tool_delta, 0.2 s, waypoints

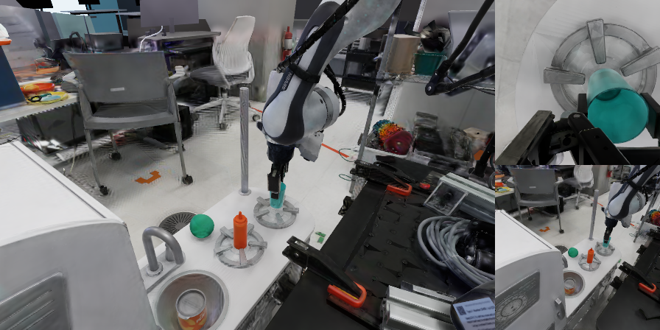R 87 478 644, 0 100 0, -32 0 -95, 49. Camera 568, 0 52 85, 100 0 0

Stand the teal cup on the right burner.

R498501501500500499459
